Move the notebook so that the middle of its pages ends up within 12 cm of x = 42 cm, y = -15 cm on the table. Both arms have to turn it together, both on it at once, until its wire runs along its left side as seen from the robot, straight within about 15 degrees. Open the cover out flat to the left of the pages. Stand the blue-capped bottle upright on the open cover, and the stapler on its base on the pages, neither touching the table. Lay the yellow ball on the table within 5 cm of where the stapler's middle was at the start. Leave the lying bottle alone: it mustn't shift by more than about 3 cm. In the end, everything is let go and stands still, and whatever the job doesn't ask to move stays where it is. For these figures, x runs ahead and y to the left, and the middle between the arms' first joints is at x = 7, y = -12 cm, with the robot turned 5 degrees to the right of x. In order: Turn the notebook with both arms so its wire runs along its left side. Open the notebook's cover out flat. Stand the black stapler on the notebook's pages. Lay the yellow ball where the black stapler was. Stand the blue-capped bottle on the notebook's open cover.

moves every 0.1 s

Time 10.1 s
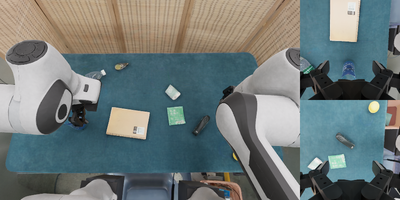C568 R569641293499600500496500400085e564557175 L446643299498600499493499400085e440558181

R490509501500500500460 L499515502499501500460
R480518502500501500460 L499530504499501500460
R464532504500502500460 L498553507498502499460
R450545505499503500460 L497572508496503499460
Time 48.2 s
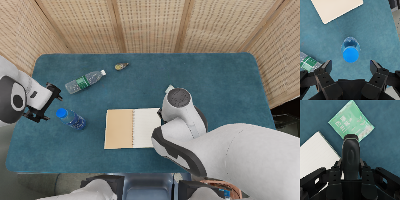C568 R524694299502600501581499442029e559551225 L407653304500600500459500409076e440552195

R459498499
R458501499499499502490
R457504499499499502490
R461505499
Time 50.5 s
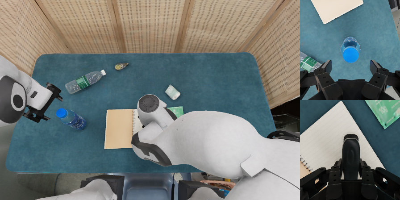C568 R503707298502600499583498444029e546557239 L407653304500600500459500409076e440552195

R494500502
R495500501
R496500500
hold
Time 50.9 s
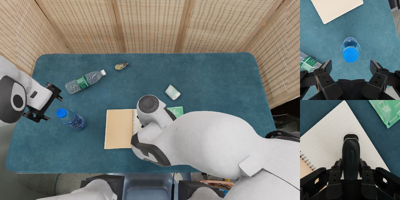C568 R502707298500600500583500444029e545557239 L407653304500600500459500409076e440552195

hold
hold
hold
hold
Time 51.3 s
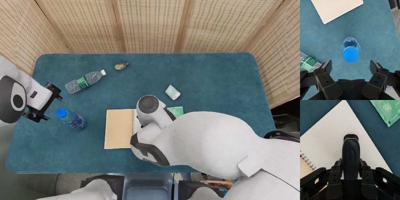C568 R501707298500600500582500443029e545557239 L407653304500600500459500409076e440552195

hold
hold
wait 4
R501500500499499500531
R501500500499499500531
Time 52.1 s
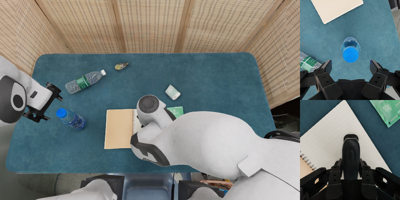C568 R502707298500600500583500444033e545557239 L407653304500600500459500409076e440552195

R501500500499499500531
R501500500500500500524
R501500500500500500512
hold
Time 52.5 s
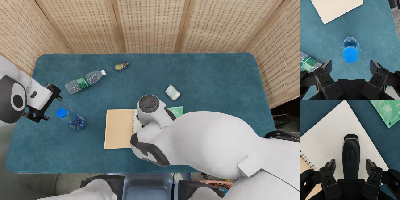C568 R502707299500600500583500444060e546557239 L407653304500600500459500409076e440552195

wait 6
R501485498
R502471498
R505448497
R509428496
R527428490500500502520
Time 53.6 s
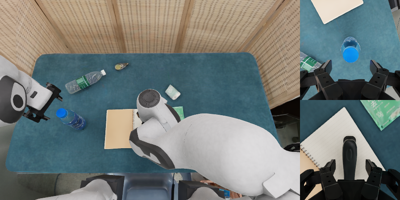C568 R503697299501600499583498444060e551554232 L407653304500600500459500409076e440552195

R544436483499500503520
R564459475498500504520
R576480470497500505508
R581494467497500505500
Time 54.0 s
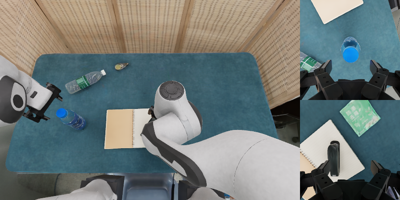C568 R520685296498600496583499445080e563549217 L407653304500600500459500409076e440552195

R580500466496500505500
R576500467497500506500
R574499468497499506500
R573497469498499506500
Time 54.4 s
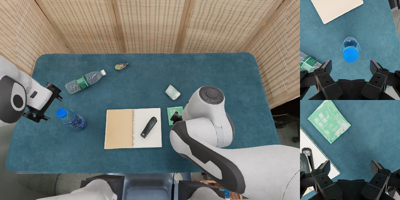C568 R544687289493599490583500445080e571549208 L407653304500600500459500409076e440552195

R573497470498499505500
R574497470498498504500
R573498471498498504500
R573499471498498504500
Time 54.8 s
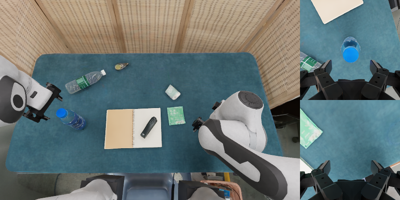C568 R566687282488598486583502445080e576550199 L407653304500600500459500409076e440552195

R572499472498498503500
R572500473498498503500e502503482
R572500474497498503500e501502491
R573500476497498503500
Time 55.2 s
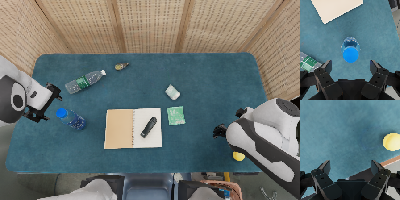C568 R588687274483597483584506445080e578551195 L407653304500600500459500409076e440552195

R576500477496498502500
R574506478495498501500
R572511479494497500500
R557521483494497499500
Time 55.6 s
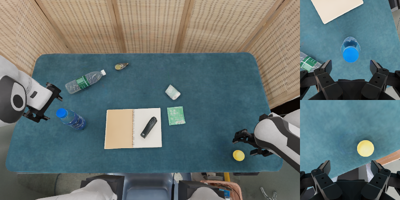C568 R608687269478596483583510445080e579551198 L407653304500600500459500409076e440552195

R544529486494497498500
R527525491495498497500
R514519497496498497500
R505511501498499498500
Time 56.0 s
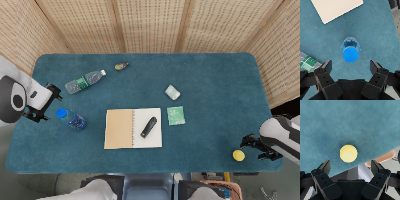C568 R617693265480595478584505447080e580550208 L407653304500600500459500409076e440552195

R500505505
R499502506
R499501505
R499501504
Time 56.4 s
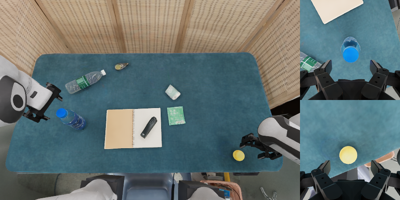C568 R617694266481596478585505447080e580550210 L407653304500600500459500409076e440552195

R499501502
hold
hold
hold
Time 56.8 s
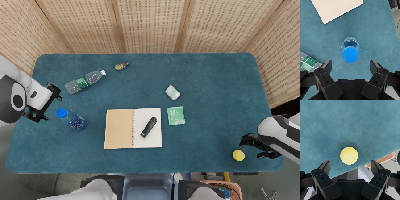C568 R616694266481596478585505447080e581550210 L407653304500600500459500409076e440552195

hold
R497513498 L503509499
R493526497 L506518497
R491537494 L507528497
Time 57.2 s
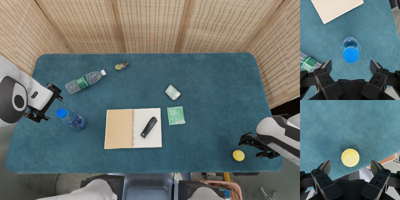C568 R616697267480596480584507446080e580550214 L407655304500600500459500409076e440552196

R490544489 L507535496
R491543486497498499500 L506536496
R493541486497498499500 L504534496
R496528489497498499500 L503523497
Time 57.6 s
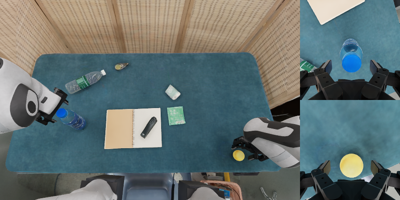C568 R613708264480596480584506445080e579552228 L408664304500600499458499409076e439551200

R497516493498498500500 L502513497
R497507497 L501506498
R496501501 L501502498
R496499503 L501501498
